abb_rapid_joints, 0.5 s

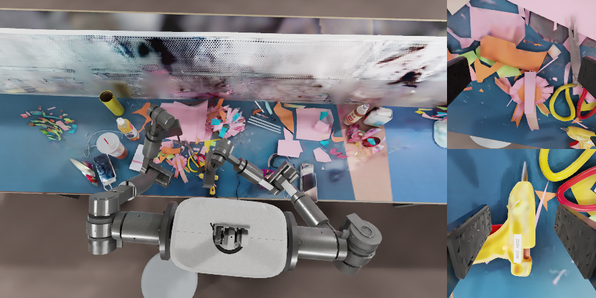R joints 145 -114 -142 -70 40 106 -20, 283 133 53, 0 23 -97, 100 -1 0, 53. L joints -116 -97 113 -114 -10 142 -51, 434 336 109, -5 -2 -100, 34 -94 0, 94. Camera 14 23 1297, 32 2 -95, 9 -100 1
T_ROB_R: MoveAbsJ [144.8,-114.3,-142.2,-70.1,39.6,105.6,-19.6], vmax, fine, tool0;
T_ROB_R: g_MoveTo 53.4;
T_ROB_L: MoveAbsJ [-116.4,-96.7,112.9,-113.7,-10.4,142.0,-51.2], vmax, fine, tool0;
T_ROB_L: g_MoveTo 93.7;

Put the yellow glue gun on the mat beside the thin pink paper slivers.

T_ROB_R: MoveAbsJ [149.0,-108.6,-135.1,-80.8,44.6,116.7,-19.1], vmax, fine, tool0;
T_ROB_R: g_MoveTo 94.0;
T_ROB_L: MoveAbsJ [-116.7,-96.7,112.8,-113.7,-10.4,142.0,-51.3], vmax, fine, tool0;
T_ROB_L: g_MoveTo 94.0;
